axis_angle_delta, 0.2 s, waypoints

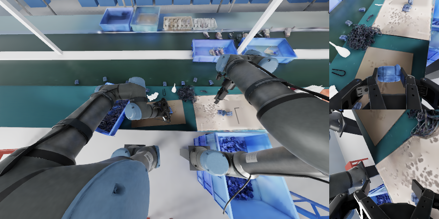R 375 -341 164, -50 35 -79, 68 -41 -61, 87. L 307 -16 149, 32 -56 -76, -93 -35 -13, 47. Camera 71 1 759, 37 3 -93, 2 -100 -2

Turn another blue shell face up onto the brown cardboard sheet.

right position: -0.2 -1.0 -0.8; rotation: -0.64 -0.63 0.45 4.5; gripper: 8.8
left position: -0.4 1.2 -1.0; rotation: 0.87 0.40 -0.28 4.0; gripper: 0.7
